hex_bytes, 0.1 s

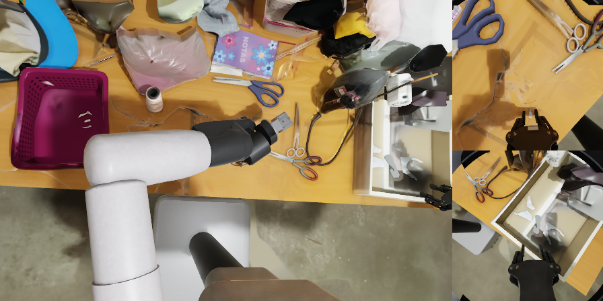R 816 717 -19, -22 91 36, 86 0 51, 39. L 208 850 99, 0 100 -1, 56 -1 -83, 25. Camera 862, 22 97 13, 98 -22 0

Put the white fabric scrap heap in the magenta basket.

80080080080080080072E8018098118057F87FDD1F
